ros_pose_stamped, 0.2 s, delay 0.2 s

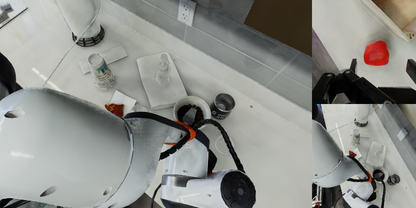R 366 -311 86, 0 2 -100, 96 -27 -1, 75. Camera 242 -236 820, 29 33 -90, 75 -66 0
pose: {position: {x: 0.3660, y: -0.3106, z: 0.0860}, orientation: {x: -0.796, y: -0.605, z: -0.005, w: 0.010}}
gripper: {position: 0.0746}

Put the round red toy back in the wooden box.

pose: {position: {x: 0.3703, y: -0.3199, z: 0.0813}, orientation: {x: -0.796, y: -0.605, z: 0.002, w: 0.000}}
gripper: {position: 0.0736}
